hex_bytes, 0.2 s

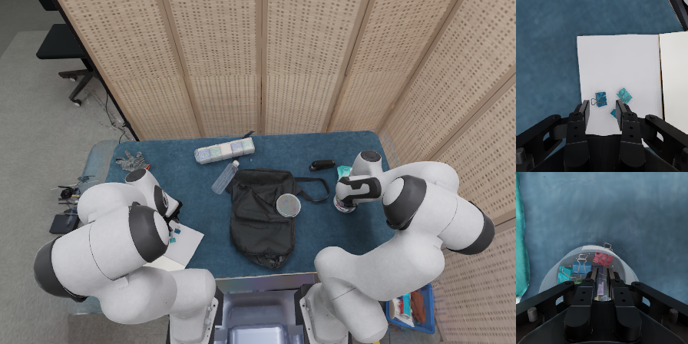R 411 1122 503, 4 99 -11, -12 -10 -99, 12. L -357 1077 385, 13 98 -16, -46 -9 -88, 34. Camera 1160, 0 86 51, 100 0 0

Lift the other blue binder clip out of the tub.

7FA8027F7800800800DA780F8097A78008008009A6
